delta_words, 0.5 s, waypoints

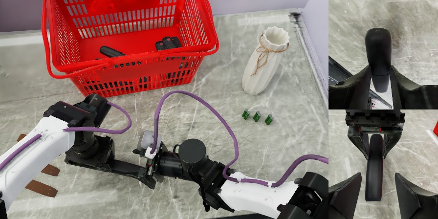R -82 754 224, -95 22 23, 24 0 97, 56. L -155 791 232, -2 100 -3, 24 3 97, 32. Camera 870, 0 90 44, 100 0 0

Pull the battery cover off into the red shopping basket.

R left 2 up 4 near 2 tipleft 1 open 1 L right 5 up 8 away 5 tipaway 2 tipright 1 close 32
